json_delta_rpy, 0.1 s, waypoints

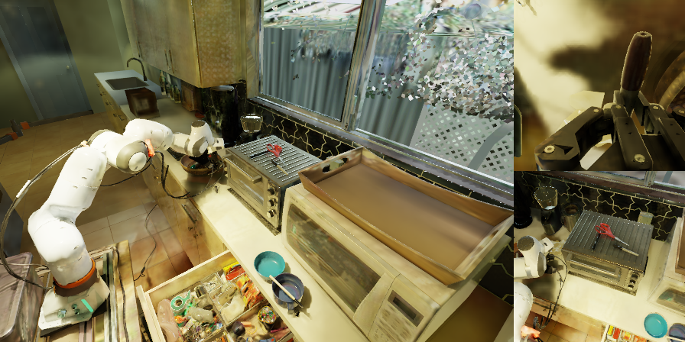R 682 425 65, 27 23 -93, -43 90 9, 19. Camera 301 -810 822, 40 76 -52, 89 -46 0

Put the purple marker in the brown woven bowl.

{"arm": {"position": {"x": -7.1, "y": -1.7, "z": 10.2}, "rotation": {"roll": 0.3, "pitch": 0.6, "yaw": 0.4}, "grip": 0.00}}
